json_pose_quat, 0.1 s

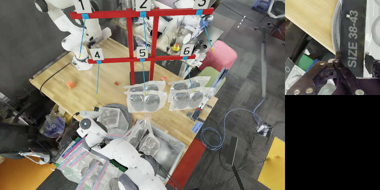R 759 395 87, 33 5 -94, -22 -97 -13, 43. Camera 190 140 1439, 49 -12 -86, -22 -98 1
{"arm": {"position": [0.759, 0.395, 0.087], "rotation": [0.047, -0.978, 0.122, -0.164], "gripper": 0.043}}

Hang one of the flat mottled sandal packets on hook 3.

{"arm": {"position": [0.759, 0.395, 0.095], "rotation": [0.046, -0.978, 0.121, -0.163], "gripper": 0.002}}
